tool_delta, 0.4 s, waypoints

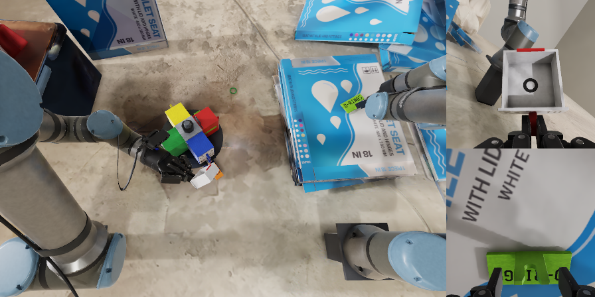R 575 780 470, -11 97 22, -87 1 -50, 59. L -81 692 137, 87 0 -49, -40 -57 -72, 9. Camera 945, 1 94 33, 100 -1 0

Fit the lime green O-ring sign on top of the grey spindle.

R500501514500500500499 L500500500500500500491
